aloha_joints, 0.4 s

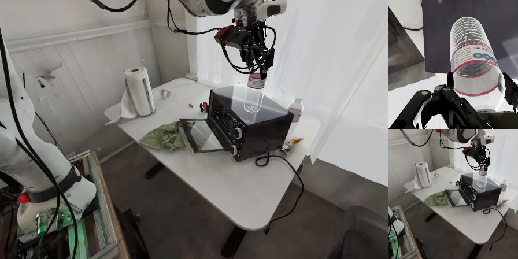R joints -3 16 -11 -98 1 132 1, 699 -165 353, 28 -10 -96, 23 97 -3, 59. Camera 200 -502 567, 42 66 -62, 81 -58 -7
[-0.044, 0.282, -0.195, -1.704, 0.014, 2.302, 0.017, 0.68]

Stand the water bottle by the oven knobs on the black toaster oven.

[-0.054, 0.304, -0.183, -1.705, 0.060, 2.346, -0.017, 0.22]
